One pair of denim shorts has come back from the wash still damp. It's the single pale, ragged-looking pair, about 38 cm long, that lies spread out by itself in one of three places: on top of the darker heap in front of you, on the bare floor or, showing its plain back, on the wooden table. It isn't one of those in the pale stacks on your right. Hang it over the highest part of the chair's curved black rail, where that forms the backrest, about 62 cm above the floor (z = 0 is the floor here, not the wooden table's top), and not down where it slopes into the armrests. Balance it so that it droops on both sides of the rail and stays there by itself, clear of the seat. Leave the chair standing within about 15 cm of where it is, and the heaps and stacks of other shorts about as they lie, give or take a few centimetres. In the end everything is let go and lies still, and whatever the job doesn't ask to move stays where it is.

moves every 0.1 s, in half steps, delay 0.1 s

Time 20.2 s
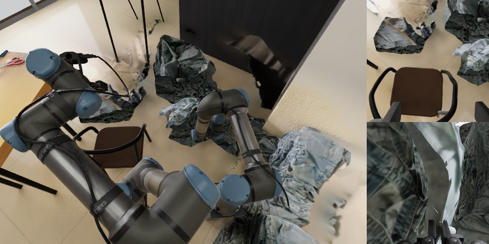C558 R536815488472561574475421556010 L411653381494588547599500511087

R449376542482488489490
R448366531482488489490
R450360517481488487491
R453352502481488487491
R458348486479488488491
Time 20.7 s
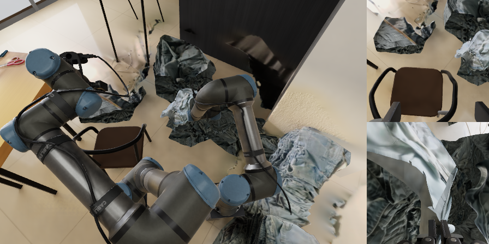C558 R525786494473574561462433565010 L411653381494588547599500511087

R463348469479486488491
R467348453479486488491
R473350438481484487491
R478354424481486487491
R486360414481486487491
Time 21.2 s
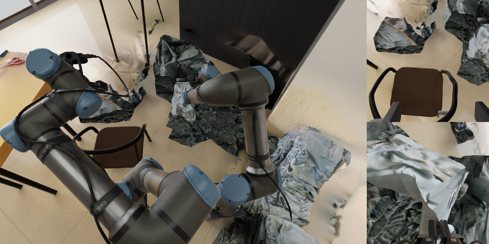C558 R519756485475585546450448569010 L411653381494588547599500511087

R491366405481486487491
R498374395482486489491
R502384391482486489491
R508396388482488491491
R511406391485488492491
